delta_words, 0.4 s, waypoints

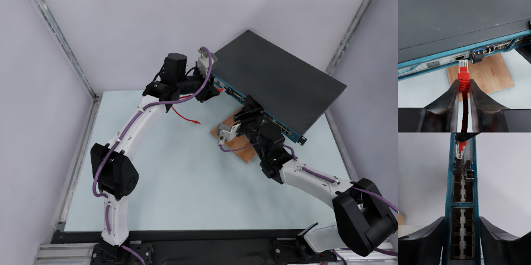R 143 631 548, -39 -3 92, 3 -100 -2, 42. L 40 618 601, 84 34 43, 46 -1 -89, 12. Camera 925, -2 83 56, 100 3 0

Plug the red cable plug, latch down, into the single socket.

R left 3 up 1 away 4 tipaway 0 close 8 L right 4 down 3 away 5 tipaway 1 close 12
